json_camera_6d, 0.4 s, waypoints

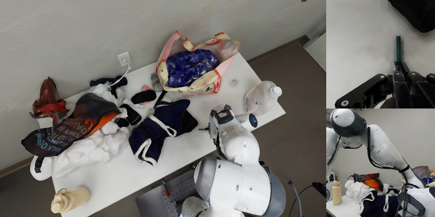R 285 134 1081, -39 23 89, 1 -97 26, 6. Camera 1081, 0 -33 -94
{"arm": {"position": [0.285, 0.134, 1.081], "rotation": [-0.919, -0.110, -0.378, 0.010, -0.966, 0.257], "gripper": 0.006}}

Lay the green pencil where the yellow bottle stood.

{"arm": {"position": [0.283, 0.135, 1.078], "rotation": [-0.914, -0.115, -0.388, 0.012, -0.966, 0.259], "gripper": 0.000}}
